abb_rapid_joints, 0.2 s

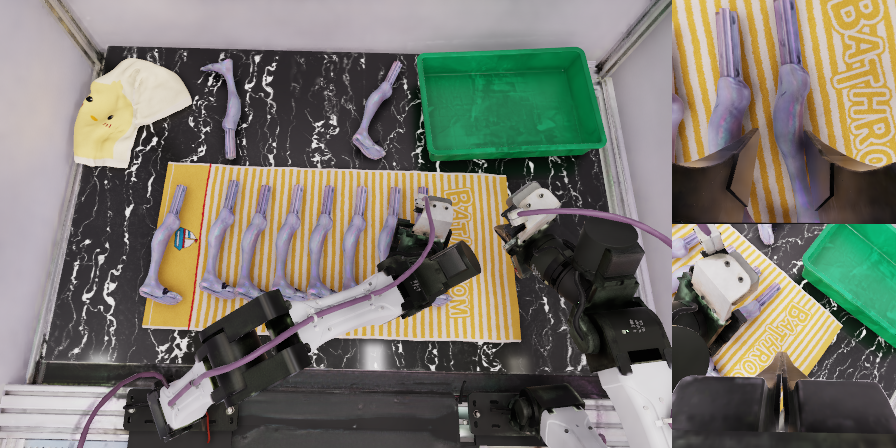R joints 7 53 46 -27 -20 -26, 285 -224 204, 73 44 -52, 60 -78 19, 0. L joints -64 126 89 -20 -37 -41, 301 -113 35, 73 -14 -67, -19 -98 -1, 46. Camera 63 40 911, 31 0 -95, 1 -100 1
T_ROB_R: MoveAbsJ [6.6,53.3,46.3,-26.7,-20.4,-25.6], vmax, fine, tool0;
T_ROB_R: g_MoveTo 0.0;
T_ROB_L: MoveAbsJ [-64.1,126.1,89.1,-19.5,-36.7,-41.2], vmax, fine, tool0;
T_ROB_L: g_MoveTo 45.6;

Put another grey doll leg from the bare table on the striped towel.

T_ROB_L: MoveAbsJ [-58.6,119.7,90.9,-20.9,-29.9,-35.9], vmax, fine, tool0;
